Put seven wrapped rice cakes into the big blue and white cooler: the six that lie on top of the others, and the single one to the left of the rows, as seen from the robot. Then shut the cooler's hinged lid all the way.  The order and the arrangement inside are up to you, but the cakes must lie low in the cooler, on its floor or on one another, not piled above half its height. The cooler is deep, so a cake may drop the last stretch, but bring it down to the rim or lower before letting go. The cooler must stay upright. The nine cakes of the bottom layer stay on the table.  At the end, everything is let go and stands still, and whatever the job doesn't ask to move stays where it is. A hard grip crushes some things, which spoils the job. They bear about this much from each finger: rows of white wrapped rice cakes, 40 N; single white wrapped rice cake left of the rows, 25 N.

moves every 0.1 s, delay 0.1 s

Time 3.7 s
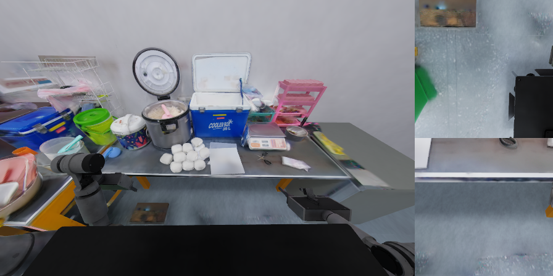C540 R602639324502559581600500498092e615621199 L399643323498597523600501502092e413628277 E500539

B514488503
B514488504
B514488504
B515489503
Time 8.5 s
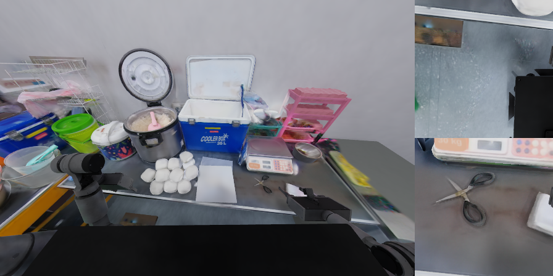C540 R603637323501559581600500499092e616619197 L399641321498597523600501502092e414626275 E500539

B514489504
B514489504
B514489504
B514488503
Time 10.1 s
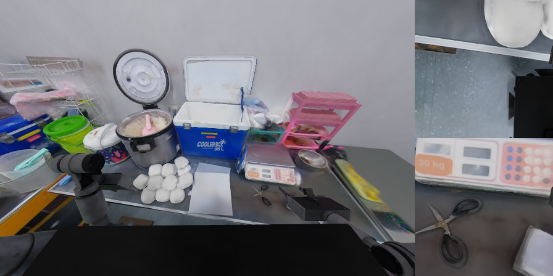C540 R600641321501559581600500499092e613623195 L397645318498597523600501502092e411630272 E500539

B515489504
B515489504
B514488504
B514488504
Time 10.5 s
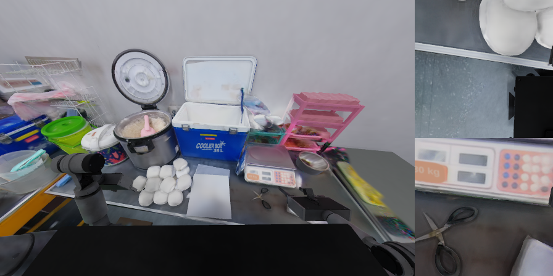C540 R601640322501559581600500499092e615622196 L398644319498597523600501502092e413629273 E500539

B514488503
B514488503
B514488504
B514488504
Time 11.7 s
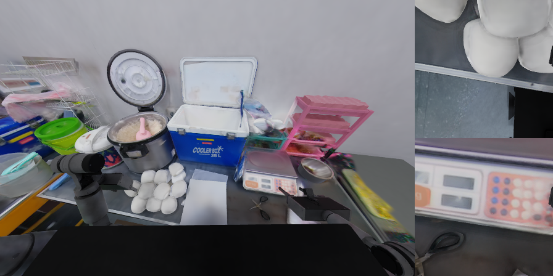C540 R605638322503559581600500496092e615620195 L402642324499597523600501500092e415627278 E500539

B514488503
B514488503
B514488504
B514488504
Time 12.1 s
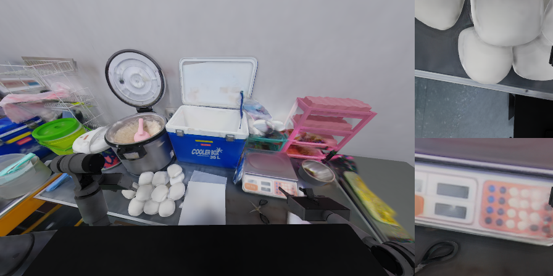C540 R602641322501559581600500498092e615624196 L398645320498597523600501502092e413630275 E500539

B514488504
B514488504
B514488503
B514488504
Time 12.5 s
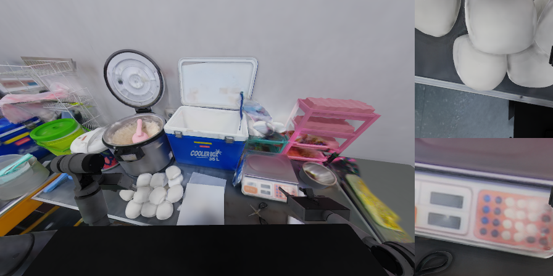C539 R603640323501559581600500499092e617622197 L400644321498597523600501502092e415629275 E500539

B514488504
B514488504
B514488504
B515488503
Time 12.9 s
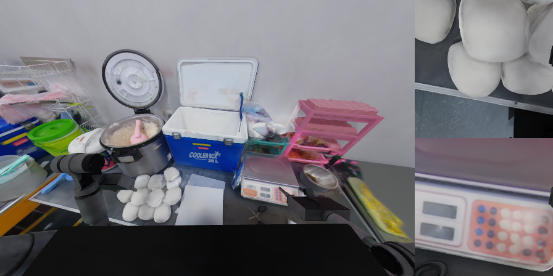C539 R603644326501559581600500499092e617626201 L400648323498597523600501502092e415633278 E500539

B515488503
B515488504
B514488504
B514489504
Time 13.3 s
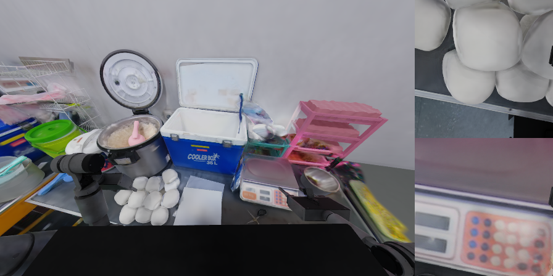C539 R603640325501559581600500499092e617623199 L400644322498597523600501502092e415629277 E500539

B514489504
B510492503
B506494501
hold
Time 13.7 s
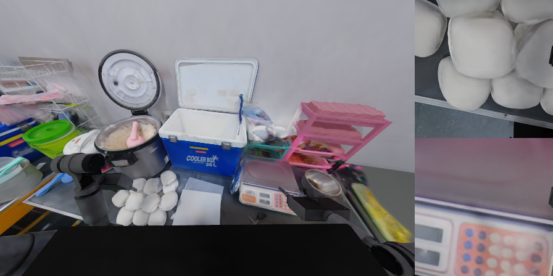C540 R600642322501559581600500499092e614624196 L397646319498597523600501502092e412631273 E500539

hold
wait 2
L517503500499497500500
L534506501498494499500
L551509502497492499500
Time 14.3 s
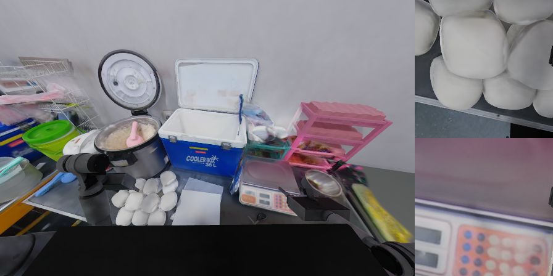C540 R602643320501559581600500499092e615626195 L405649318498598521600501506092e420632271 E500539

L561511502497490499500
L564512501497490499500e556492480
L564513501497490499500e553489479
L555510501497491498500
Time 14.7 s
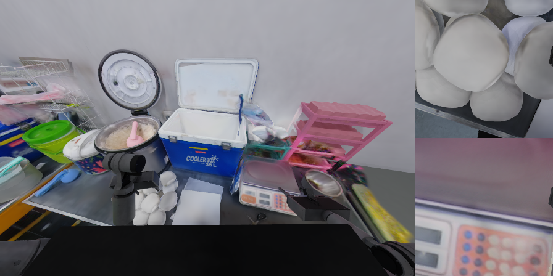C540 R602643320501559581600500499092e615626194 L432654320496599516597501522092e438630265 E500539

L544508500497494498500
L523504501499497499500
L506501500
hold
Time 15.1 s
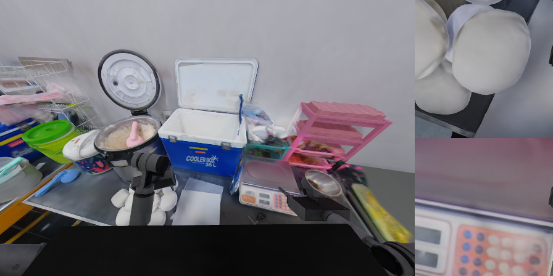C540 R602643320501559581600500499092e615626195 L443656320497599513596499527092e447628261 E500539

hold
hold
L506514497500507501500
L512529494499515501500
L510531493499514500500
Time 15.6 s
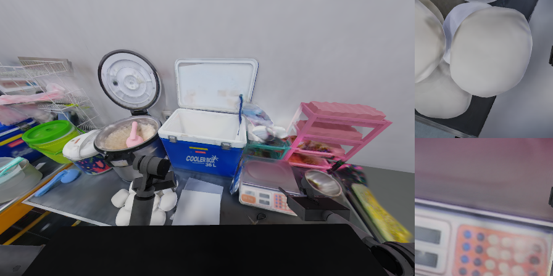C540 R602643320501559581600500499092e615626195 L445662319497599514598500518092e445630258 E500539

L507526495500509500500e480513487
L504521497500505500500e481511492
L501519499
L500518500
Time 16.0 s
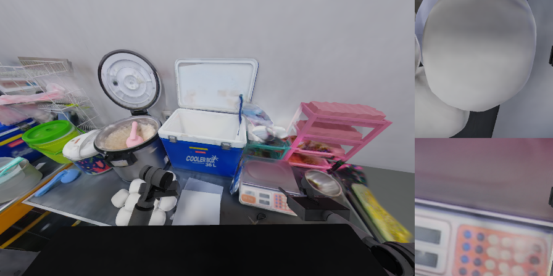C540 R602643320501559581600500499092e615626195 L447672318499599514600500508092e439635252 E500539

L500518499
L500511499500500500492
L500503499500500500492
L500500500500500500484
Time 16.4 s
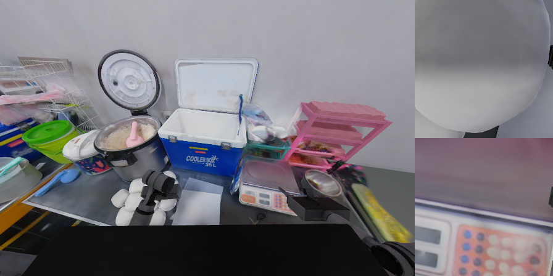C540 R602643320501559581600500499092e615626195 L447676318499599514600500508086e437636250 E500539

L500500500500500500484
L500500500500500500484
L500500500500500500484
L500500500500500500484
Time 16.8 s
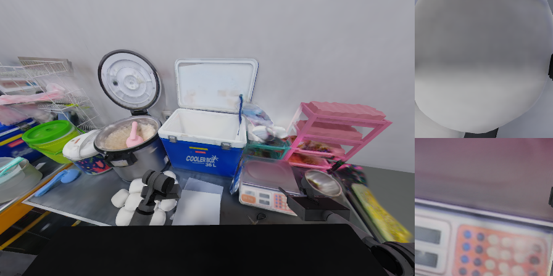C540 R602643320501559581600500499092e615626195 L447676318499599514600500508077e437636250 E500539

L500500500500500500492
L500499500500500500492
L500499500500500500492
hold
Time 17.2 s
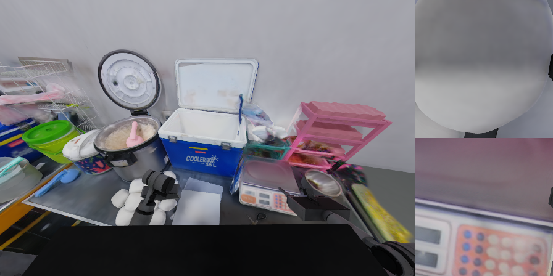C540 R602643320501559581600500499092e615626195 L447676318499599514600500508077e438635250 E500539

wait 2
L500483500
L500466500
L499456507502502500490
L497454512503504500490
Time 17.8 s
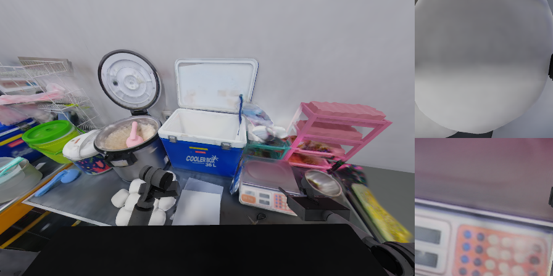C540 R602643320501559581600500499092e615626195 L447665318499599514600500507077e440633257 E500539

L495449523506507499490
L494444531509509498490
L500442533511510498490e497477546
L506442531511510498490e499473544
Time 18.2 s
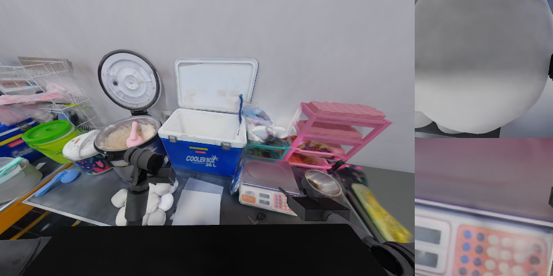C540 R602643320501559581600500499092e615626195 L445642330503597526600498495077e441625273 E500539

L516442528510511498490
L524443526510511498490
L528444524510511498490
L529444523510510498490
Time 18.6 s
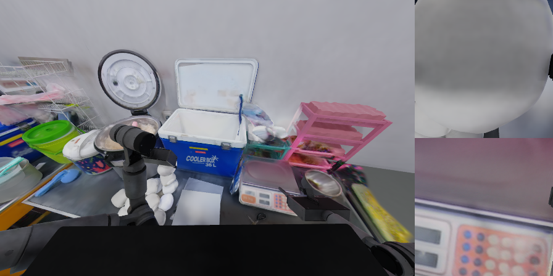C540 R602643320501559581600500499092e615626195 L454619341511592539598498478077e444612287 E500539

L530445525510510498490
L531447527510510498490
L533453533510509497490e498469521
L534458539510508497490e492473521
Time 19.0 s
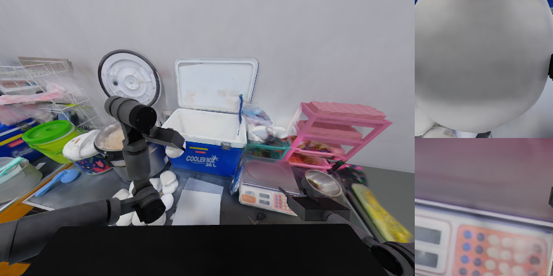C540 R602643320501559581600500499092e615626195 L467598352520585549593499464077e448598295 E500539

L533467546510507497490
L533473550510506496490
L533485552509505496490
L534492554508504496490e485489513
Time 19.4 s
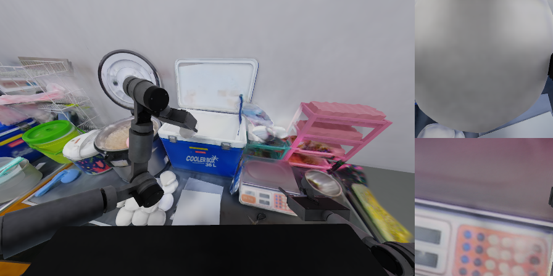C540 R602643320501559581600500499092e615626195 L483587376530575559589500455077e444590302 E500539

L531507551506503497490e483494511
L527518548505502498490
L523531541503501499490
L521538535
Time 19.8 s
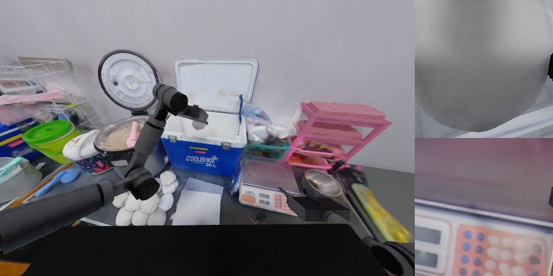C540 R602643320501559581600500499092e615626195 L493594394533571562588500453076e441588304 E500539

L518542533
L517543532e495497504
L515538527e496493505
L513533524
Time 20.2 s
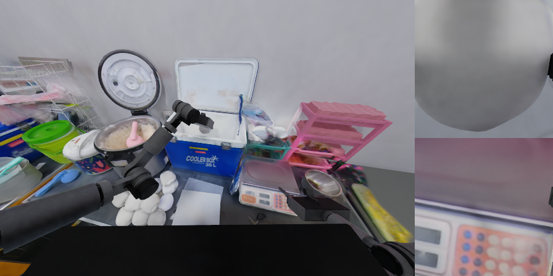C540 R602643320501559581600500499092e615626195 L501615408533572562588500453076e440587305 E500539

L508516513501500500516
L503501503501500500516
L501498500500500500510
hold
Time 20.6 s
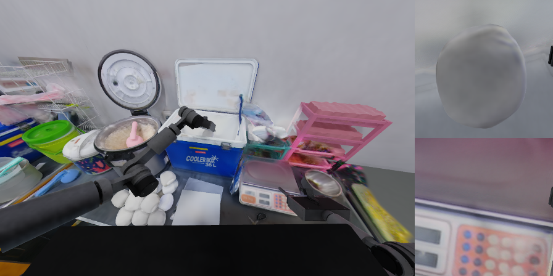C540 R602643320501559581600500499092e615626195 L502617410533571562588501453091e440586306 E500539

hold
hold
hold
hold
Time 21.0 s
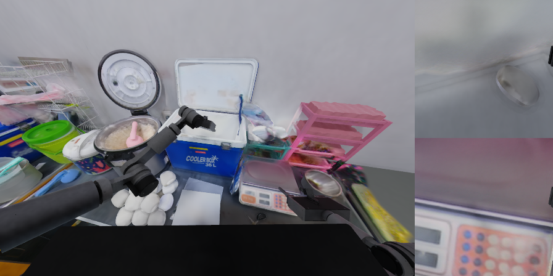C540 R602643320501559581600500499092e615626195 L502617410533571562588501453091e441585306 E500539

hold
hold
hold
hold
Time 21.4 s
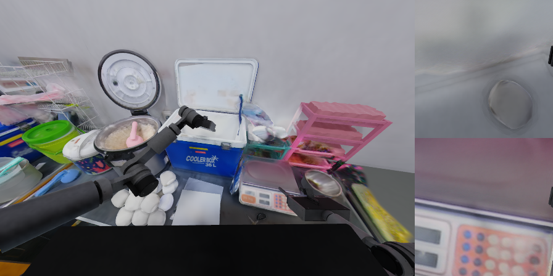C540 R602643320501559581600500499092e615626195 L502617410533571562588501453091e440586305 E500539

L494488489
L487475478
L482465467
L479460461500501500500
L476461456
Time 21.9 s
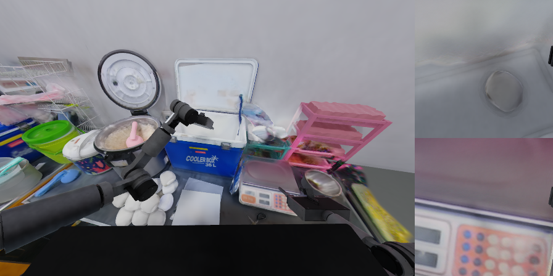C540 R602643320501559581600500499092e615626195 L496602397534570562588500452091e439591304 E500539

L474465454498499500500
L470478450496498502500e494504501
L467488447495497503500e494505500
L465503447492496504500
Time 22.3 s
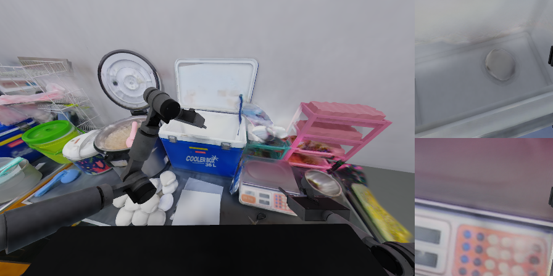C540 R602643320501559581600500499092e615626195 L483591376531574560589500455091e437594303 E500539

L465513447491496504500
L464522450491497505495
L463527453491498505495
L462534459490499505500
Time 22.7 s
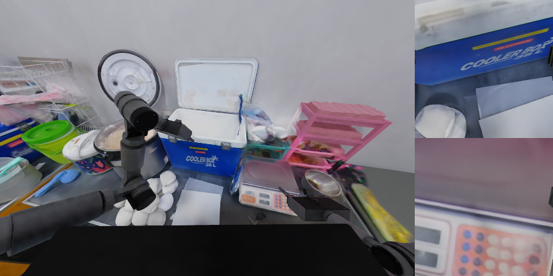C540 R602643320501559581600500499092e615626195 L469599354523583551591500458088e436601300 E500539

L462541464490500505500
L463546469490502505500
L464548472491503505500
L463549473491503505500
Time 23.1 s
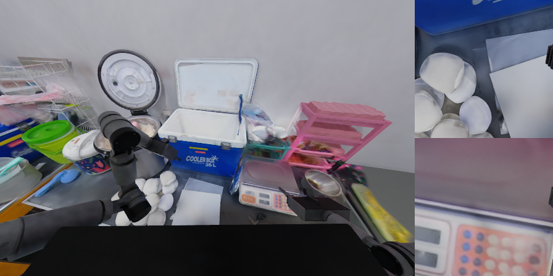C540 R602643320501559581600500499092e615626195 L453618341518591538590500457088e429613294 E500539

L463550473490502505500
L463549473490502505500
L463549473491503505500e463529473
L464549473491503504500e460527470
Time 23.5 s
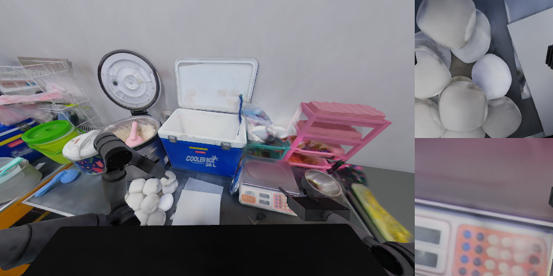C540 R602643320501559581600500499092e615626195 L436641328512597523588500453088e415626282 E500539

L464549474491503504500
L469540478492502504500
L475532482494501504500
L488517491497501502500
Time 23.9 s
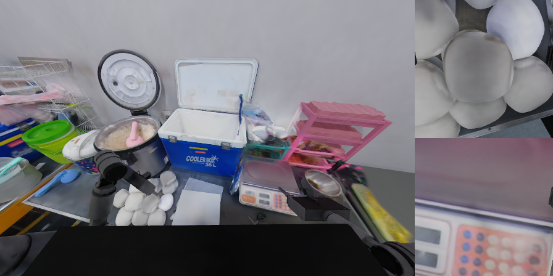C540 R602643320501559581600500499092e615626195 L424656320507599513587500450088e404633273 E500539

L497505497
hold
hold
L498514496500498500500
L497529492500496500500
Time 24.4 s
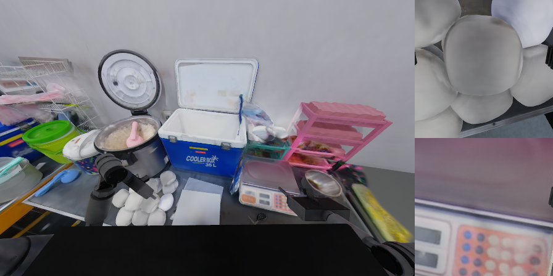C540 R602643320501559581600500498092e615626195 L424659319508599513587500451088e402635268 E500539

L497530491499497500500
L498525494
L499520497
L499518498
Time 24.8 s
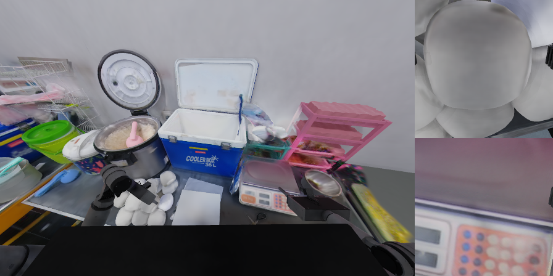C540 R602643320501559581600500499092e615626195 L423670317507599512588499453088e399638259 E500539

L499518499
L500518500
L500510500500499501492
L500503499500499500492
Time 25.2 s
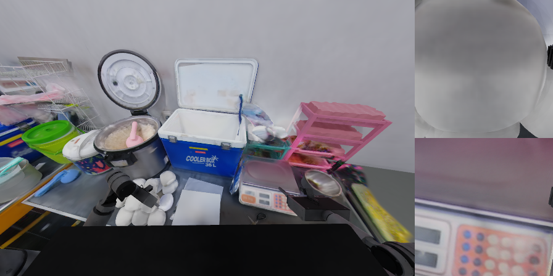C540 R602643320501559581600500499092e615626195 L423677316507599512589500454083e397639255 E500539

L500500500500500500484
L500500500500500500484
L500500500500500500484
L500500499500500500484
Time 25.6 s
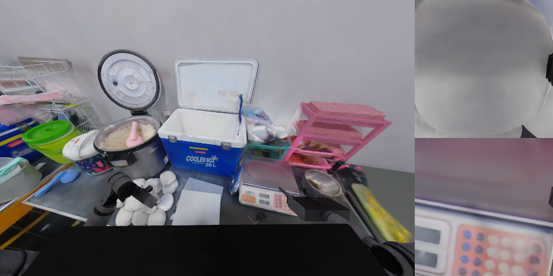C540 R602643320501559581600500499092e615626195 L423677316507599512589500454071e397640254 E500539

L500499500500500500484
L500499500500500500492
L500500500500500500492
L500500500500500500492
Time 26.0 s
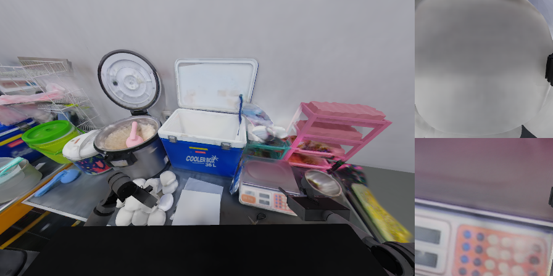C540 R602643320501559581600500499092e615626195 L423677316507599512589500454071e397639255 E500539

hold
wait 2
L500483500
L500466500
L504457506502499499490
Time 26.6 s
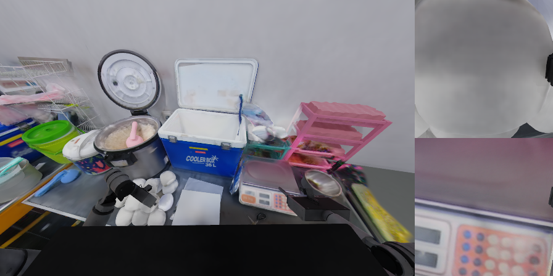C540 R602643320501559581600500499092e615626195 L423668317506599513589500454071e400637261 E500539

L508454511503499499490
L516449520506498498490
L523446527508497496490
L525445529509497496490
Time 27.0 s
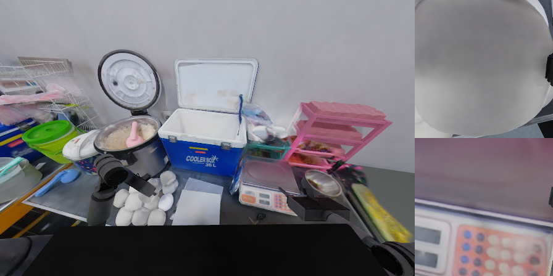C540 R602643320501559581600500499092e615626195 L429649324509598520590500457071e408631275 E500539

L525445529509497496490
L524445529509497496490
L524444529509496496490
L524444529509496496490
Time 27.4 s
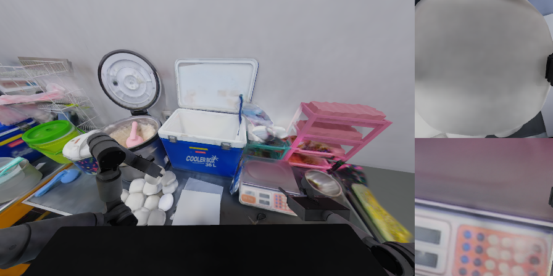C540 R602643320501559581600500499092e615626195 L439627336513594533592500462071e419619291 E500539

L525444529510497497490
L525445530510497497490
L524446531509497496490
L525450537509498496490
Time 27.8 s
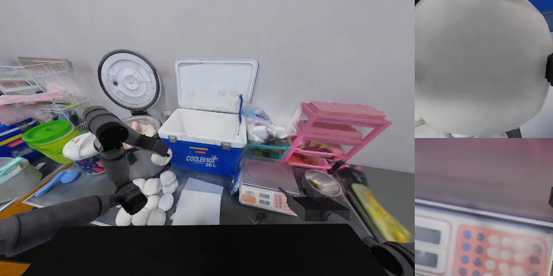C540 R602643320501559581600500499092e615626195 L449604348515588545594501466071e427604301 E500539

L525455543510499496490
L524464550510500496490
L523471554510501496490
L521481557510502496490
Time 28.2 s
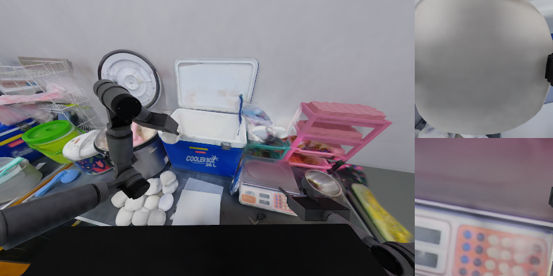C540 R602643320501559581600500499092e615626195 L459589369520579557594500467071e429593307 E500539

L521490560509502496490
L520506557507502497490
L519517552506502498490
L516531544503501499490
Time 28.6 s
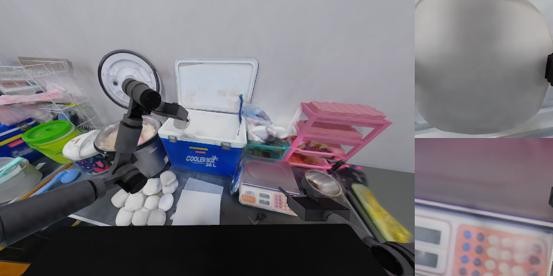C540 R602643320501559581600500499092e615626195 L468590393525572565593500464071e426591308 E500539

L515539538
L513544534
L513544533
L512539529
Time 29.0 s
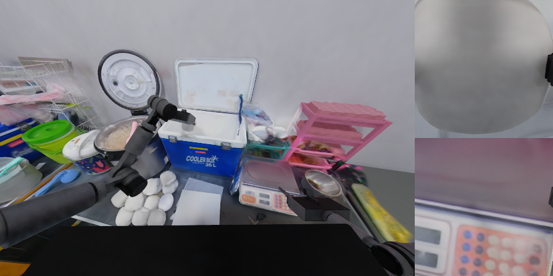C540 R602643320501559581600500499092e615626195 L473609409525571565593499464071e426593307 E500539

L510533524
L506517513501500500522
L502503503501500500522
L500499501500500500514
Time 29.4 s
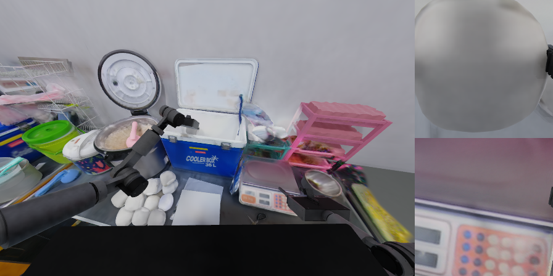C540 R602643320501559581600500499092e615626195 L476617415525571566593500464091e427593307 E500539

hold
hold
hold
hold
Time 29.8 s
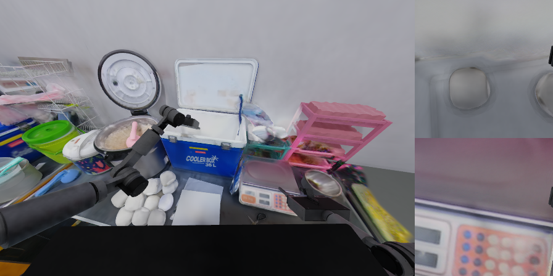C540 R602644320501559581600500499092e615626195 L475617415525571566593500464092e427593307 E500539

hold
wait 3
L496486487
L491473475
L486463465
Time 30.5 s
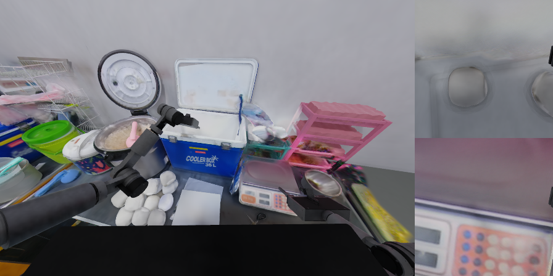C540 R602644320501559581600500499092e615626195 L475610410526570566593500463092e427594307 E500539

L483458458
L481459452
L480465449498499500500
L478480443495499502500
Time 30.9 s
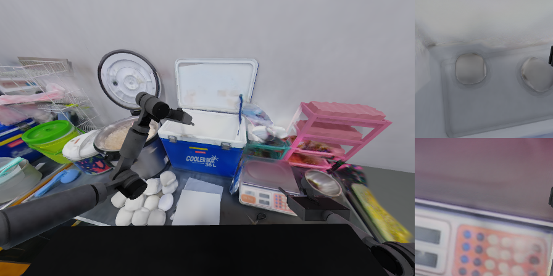C540 R602644320501559581600500499092e615626195 L465593387525572565594500465092e426596306 E500539

L477492439493498503500
L477507439491497503500
L477518440490497504500
L472529446489496504500
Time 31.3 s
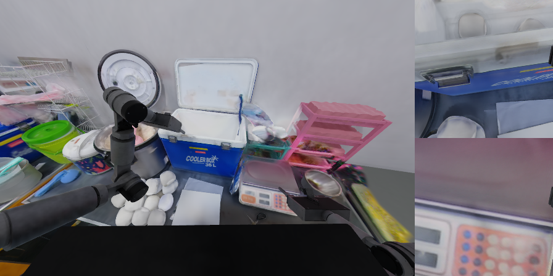C540 R602644320501559581600500499092e615626195 L457595364520580557595500468092e427599304 E500539

L469535452489494503500
L466543461489493502500
L464549468490493502500
L463552473490493502500
